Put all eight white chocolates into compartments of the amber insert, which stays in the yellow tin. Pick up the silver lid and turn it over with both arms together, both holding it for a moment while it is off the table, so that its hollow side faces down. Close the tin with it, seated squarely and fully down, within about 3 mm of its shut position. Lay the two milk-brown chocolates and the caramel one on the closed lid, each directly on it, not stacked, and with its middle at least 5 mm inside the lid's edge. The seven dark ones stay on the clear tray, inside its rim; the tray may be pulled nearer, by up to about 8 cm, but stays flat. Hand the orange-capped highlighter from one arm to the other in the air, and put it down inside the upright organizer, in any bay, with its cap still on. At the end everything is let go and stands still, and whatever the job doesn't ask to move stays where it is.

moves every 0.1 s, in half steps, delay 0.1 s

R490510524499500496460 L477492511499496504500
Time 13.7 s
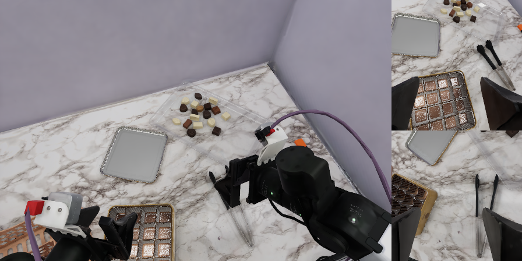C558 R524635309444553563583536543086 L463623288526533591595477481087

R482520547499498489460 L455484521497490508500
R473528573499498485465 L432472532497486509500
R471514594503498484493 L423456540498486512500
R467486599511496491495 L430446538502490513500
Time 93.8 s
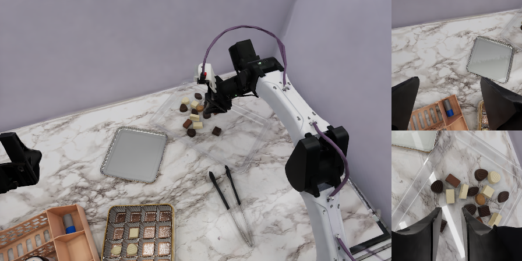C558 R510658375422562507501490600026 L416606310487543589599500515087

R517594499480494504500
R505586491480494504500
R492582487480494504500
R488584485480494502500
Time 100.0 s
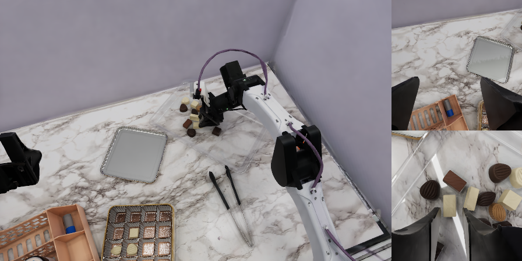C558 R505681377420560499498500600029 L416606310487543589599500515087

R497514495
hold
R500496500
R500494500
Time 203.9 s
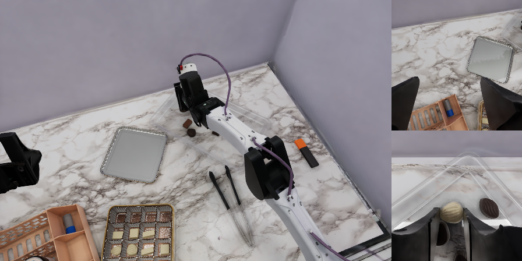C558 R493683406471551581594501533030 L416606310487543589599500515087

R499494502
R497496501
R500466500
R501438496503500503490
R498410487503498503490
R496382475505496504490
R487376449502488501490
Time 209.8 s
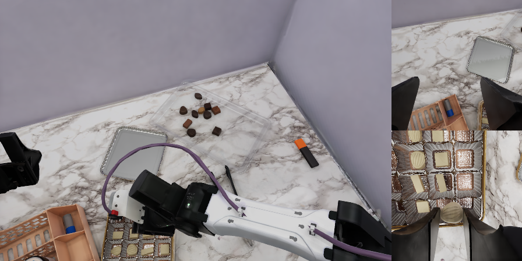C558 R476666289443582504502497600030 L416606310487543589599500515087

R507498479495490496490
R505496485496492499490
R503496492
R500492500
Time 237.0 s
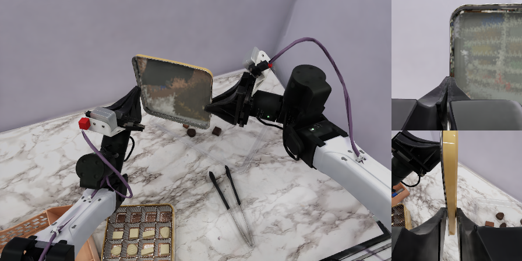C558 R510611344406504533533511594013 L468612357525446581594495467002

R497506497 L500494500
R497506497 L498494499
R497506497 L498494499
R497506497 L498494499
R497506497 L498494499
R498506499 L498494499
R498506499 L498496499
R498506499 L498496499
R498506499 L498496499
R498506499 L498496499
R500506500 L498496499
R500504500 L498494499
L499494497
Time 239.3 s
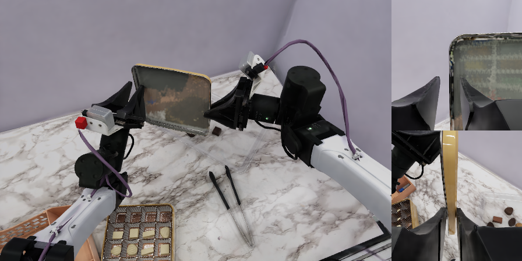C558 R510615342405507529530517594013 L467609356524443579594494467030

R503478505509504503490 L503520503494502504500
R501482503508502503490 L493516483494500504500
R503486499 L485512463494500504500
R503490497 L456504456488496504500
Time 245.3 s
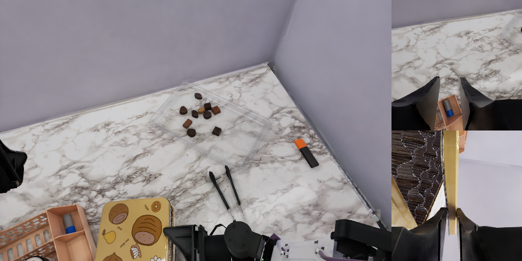C558 R485660279402521497479402496013 L416606310486543589599500515030

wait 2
R493504496499498497490
R484508492498498493490
R484516492498498493490
R485524495498498493490
R487524502
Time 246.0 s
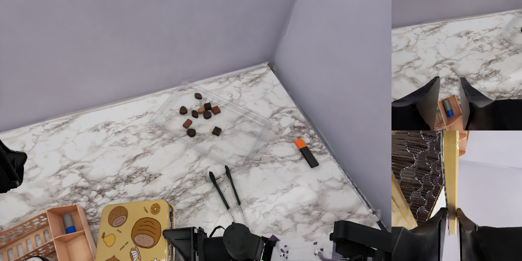C558 R485662278403522496478403496013 L416606310486543589599500515030

R487518506
R490510511
R491506514
R494504517
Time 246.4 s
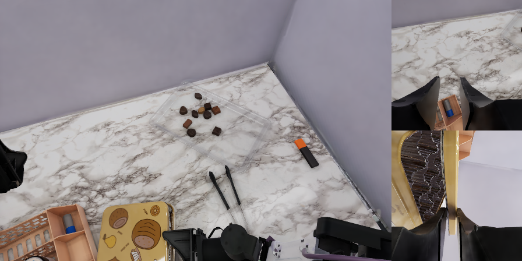C558 R484665278403523496477403494013 L416606310486543589599500515030

R494504517
R496504518
R499506516494502500490
R501504511494500500490
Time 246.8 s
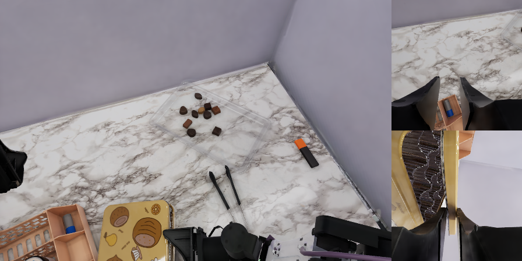C558 R484665279403523497477403494013 L416606310486543589599500515030

R503504509492500499490
R505504510492500499490
R508506507489500501490
R511506506489500501490
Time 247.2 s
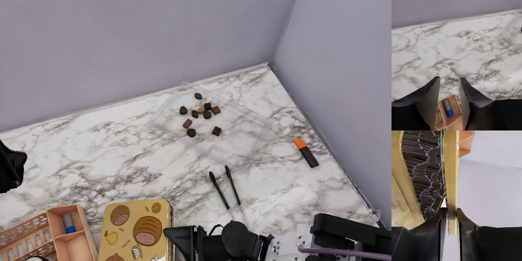C558 R485665280403523497478403494013 L416606310486543589599500515030

R513508504489502501490
R509506503489502501490
R507506504490502499490
R504506506492500499490
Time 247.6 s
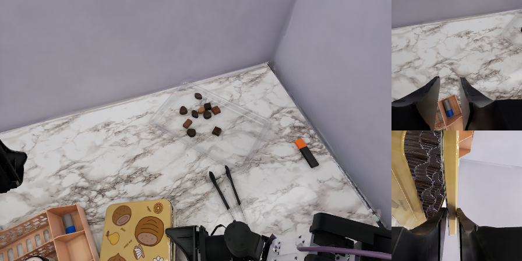C558 R486665280402522497478402496013 L416606310486543589599500515030

R504504506492500499490
R503504505492500499490
R503504505492500499490
R503504503494500498490
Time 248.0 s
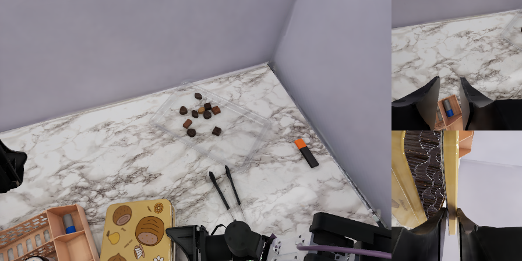C558 R486665280402522496478402497013 L416606310486543589599500515030

R501504503
R501504503
R501504503
hold
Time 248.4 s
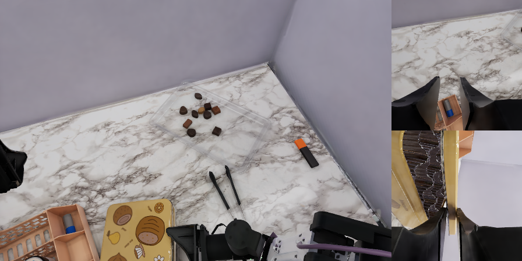C558 R486665280402521496479402499013 L416606310486543589599500515030

hold
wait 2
R500504500499502497514
R500502500498502499511
R500502500500502500511
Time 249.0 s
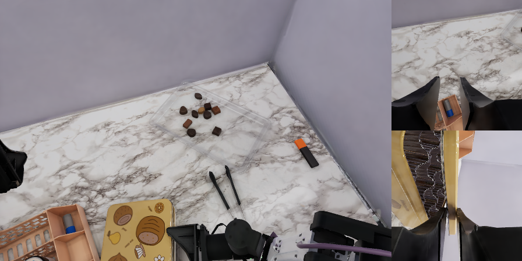C558 R486666280402522496478402499018 L416606310486543589599500515030

hold
hold
hold
R503506499
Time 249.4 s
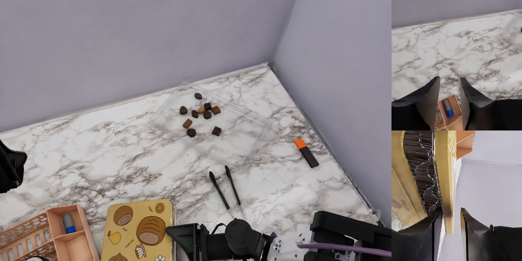C558 R486666280402522496478402500024 L416606310486543589599500515030

R507512498
R511516499501500498500
R513516498
R517508499
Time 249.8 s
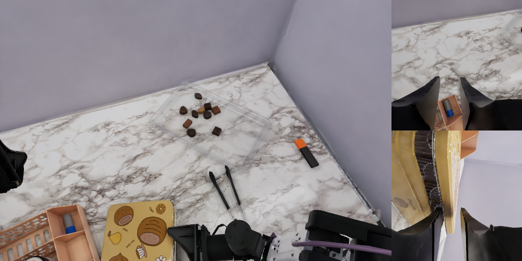C558 R487668280403524496476403500024 L416606310486543589599500515030

R518502502502500501500
R522500503
R523494501504500501500
R525488500504498501500
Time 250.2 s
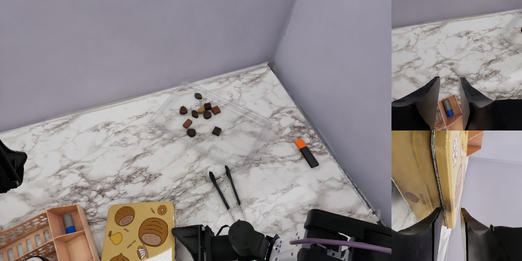C558 R490670280403525497475403502024 L416606310486543589599500515030

R526480498506496502500
R532466498504496499500
R539466496504496495500
R535468491491498491500
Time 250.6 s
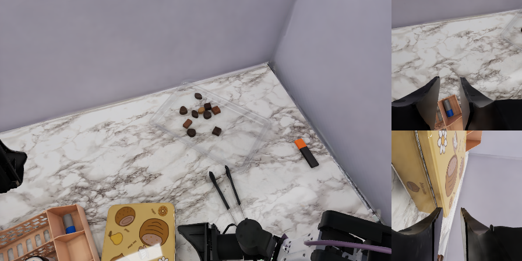C558 R494668282403525500475403502024 L416606310486543589599500515030

R525478489479500487500
R515492486466502480500
R508498488456504479500
R500486494454506480500
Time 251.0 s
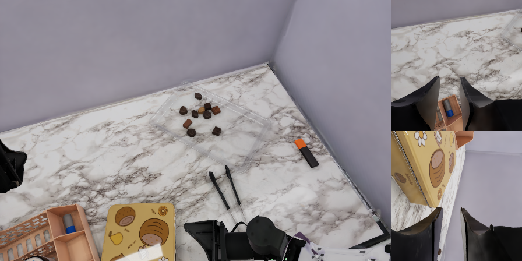C558 R498661281403526500474404508024 L416606310486543589599500515030

R497476495453508484500
R500474494451510484500
R501476492449510483500
R503476492449510483500
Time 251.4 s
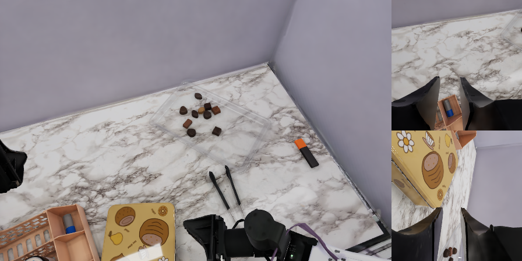C558 R497656282405530499471408525024 L416606310486543589599500515030

R503472492451512484500
R503470491450512485500
R503466491452512486500
R503464492456510487500
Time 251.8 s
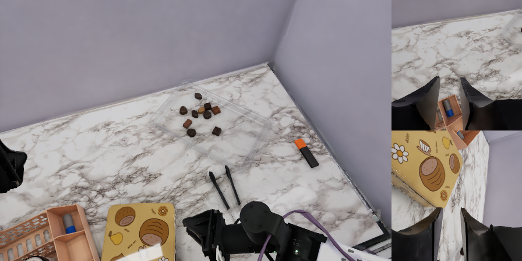C558 R497651281407536498468419549024 L416606310486543589599500515030

R503466491458510488500
R505474491469506492500
R507484492478502495500
R507488492488500498500
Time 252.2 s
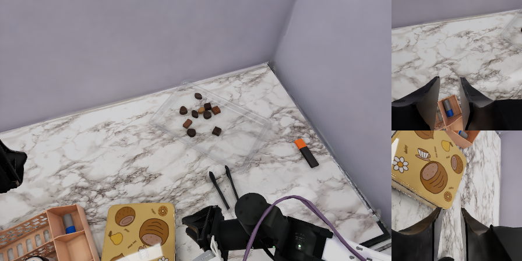C558 R497648281408540497467430563024 L416606310486543589599500515030

R503484492494498500500
R500480494
R497476495
R497476497501496504500
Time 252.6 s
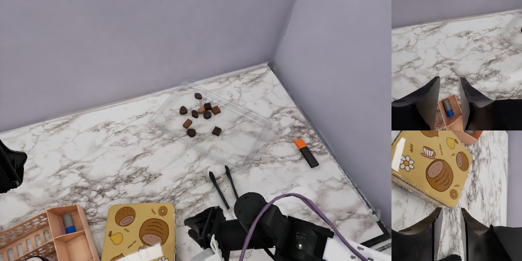C558 R498649281409542497466433567024 L416606310486543589599500515030

R497480497
R498490499
hold
hold
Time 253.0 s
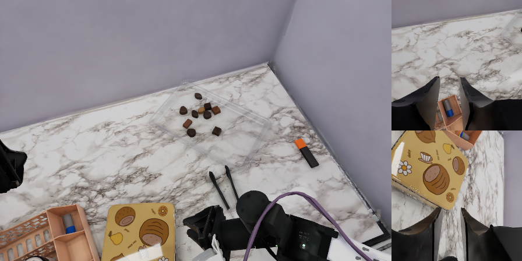C558 R497646280409540495467433566024 L416606310486543589599500515030

hold
hold
R489506521497508497521
R480510540491516495521
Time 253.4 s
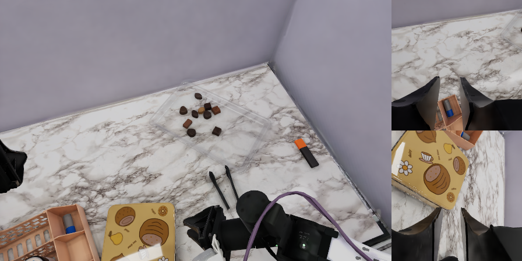C558 R498646280409540495467433566024 L416606310486543589599500515030

R472518566484526491516
R468528584479534487500
R473524575483532488500
R476524578482534490500
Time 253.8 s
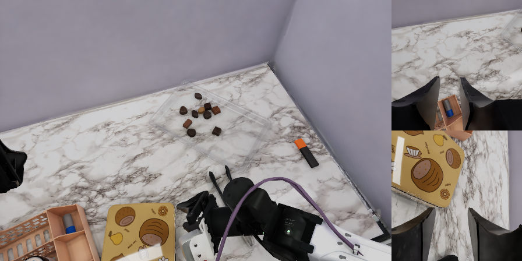C558 R493647288410544501471439573044 L416606310486543589599500515030

R479524582480534489500
R484526575480532489500
R485530582479534489500
R490534581477534488500
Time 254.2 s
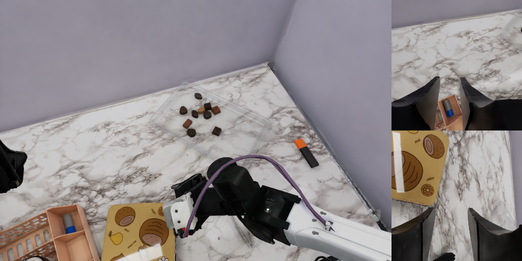C558 R489648300413548510480446582044 L416606310486543589599500515030

R492534575479532489500
R494536582479534487500
R498538582477534486500
R498536575479532489500
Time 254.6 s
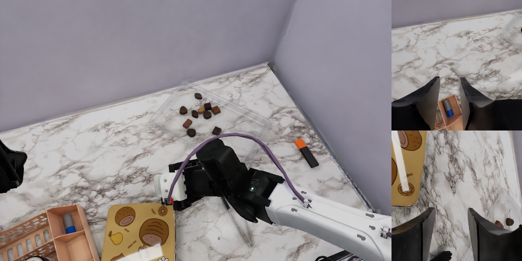C558 R487650310416551516489453588044 L416606310486543589599500515030

R504538582477534488500
R508544583475534487500
R506540578477532488500
R511542582476532490500
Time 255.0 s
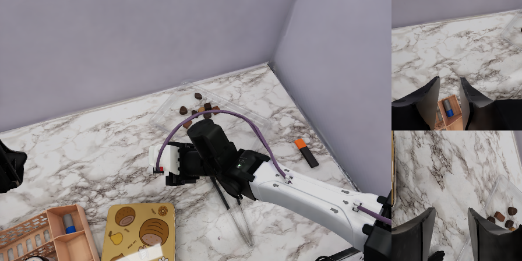C558 R486652325421556524502463593044 L416606310486543589599500515030

R515544581474532489500
R515542577474530489500
R517544582474532489500
R520546578474532489500
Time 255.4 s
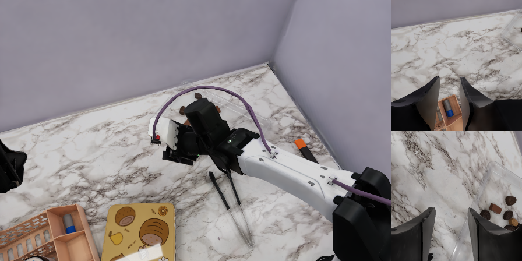C558 R486654339426560529514472595044 L416606310486543589599500515030

R521546575474532489500
R527548578472532489500
R530548580472532490500
R532548576472532490500
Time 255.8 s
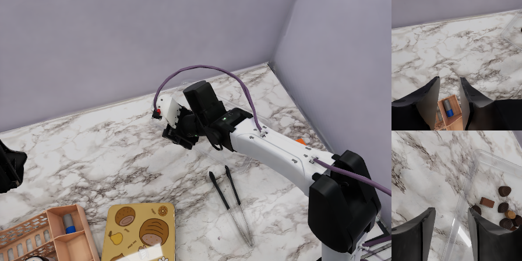C558 R488657352431564533527481594044 L416606310486543589599500515030

R536550575472532490500
R539552572470532490500
R537552571470530490500
R538566563472528490500
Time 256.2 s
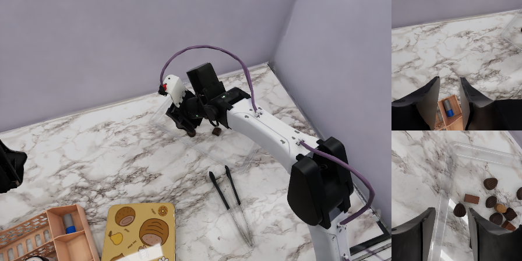C558 R491658366436568536541490591044 L416606310486543589599500515030

R534576549472524490500
R532582532472520489500
R523576520476516490500
R515568507482510490500
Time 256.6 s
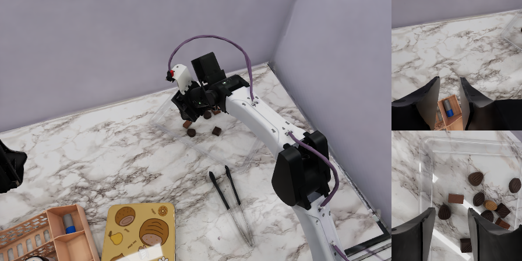C558 R495663376440571537550497587044 L416606310486543589599500515030

R511560499486508491500
R507554498490506492500
R504552501492504493500
R504550501494504494500
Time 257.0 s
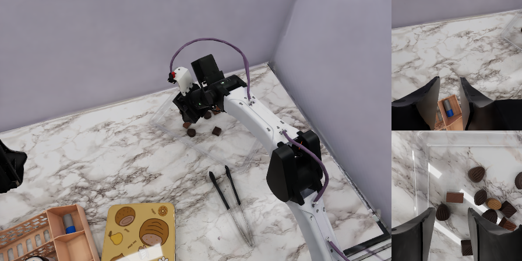C558 R496669377443574534552501585044 L416606310486543589599500515030

R503550503494504492500
R504550501494504492500
R503548503494504492500
R504544499494504494500
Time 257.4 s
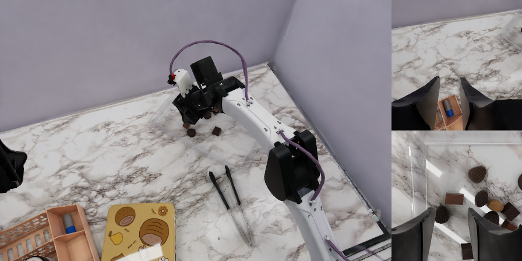C558 R496671378443575534553502585044 L416606310486543589599500515030

R504536499496504494500
R505530497496504494500
R505530497496502494500
R505530497496502494500
R505530497497502495500
